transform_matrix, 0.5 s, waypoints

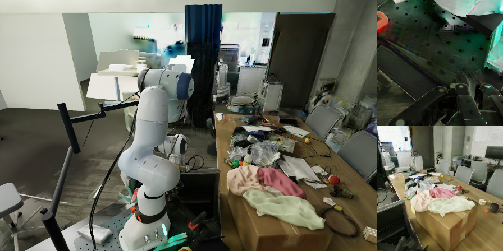R 145 101 303, -57 -43 -70, -65 76 5, 10. Camera -234 -537 1097, 56 70 -44, 78 -62 0
matrix: -0.512 -0.645 -0.567 0.145 -0.480 0.762 -0.434 0.101 0.712 0.050 -0.701 0.303; gripper: 0.010

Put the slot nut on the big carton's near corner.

matrix: -0.638 -0.450 -0.624 0.268 -0.367 0.891 -0.266 -0.043 0.676 0.059 -0.734 0.363; gripper: 0.000
